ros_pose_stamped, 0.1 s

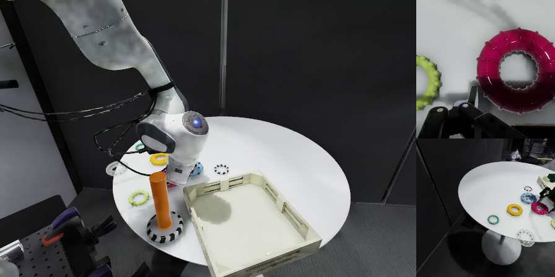R 503 39 9, 4 47 -88, 99 -10 0, 88. Camera 185 -484 536, 60 63 -49, 72 -69 0
pose: {position: {x: 0.5034, y: 0.0391, z: 0.0092}, orientation: {x: -0.720, y: -0.650, z: -0.178, w: 0.163}}
gripper: {position: 0.0876}

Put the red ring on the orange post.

pose: {position: {x: 0.5037, y: 0.0390, z: 0.0095}, orientation: {x: -0.721, y: -0.650, z: -0.178, w: 0.163}}
gripper: {position: 0.0656}
